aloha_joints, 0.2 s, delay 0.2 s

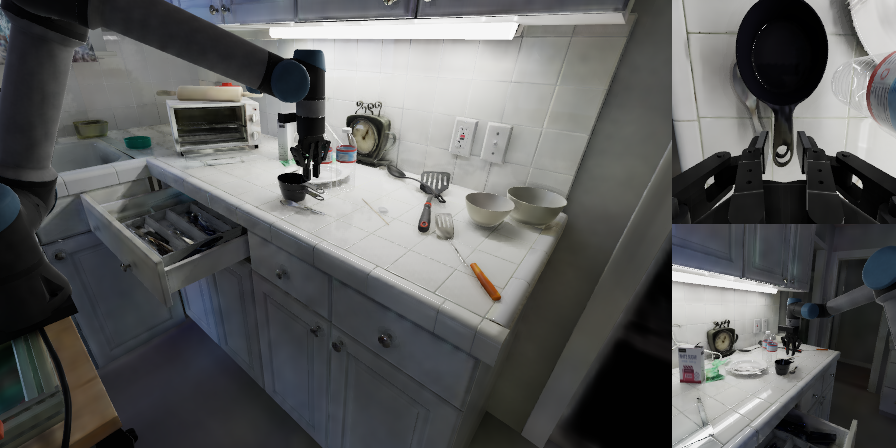R joints -201 -64 87 -113 -90 -114, 652 -113 315, 0 0 -100, 100 5 0, 26. Camera 67 -769 620, 64 61 -47, 70 -72 2
[-3.516, -1.119, 1.513, -1.967, -1.574, -1.997, 0.31]

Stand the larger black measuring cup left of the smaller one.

[-3.515, -1.097, 1.528, -1.996, -1.569, -2.023, 0.47]
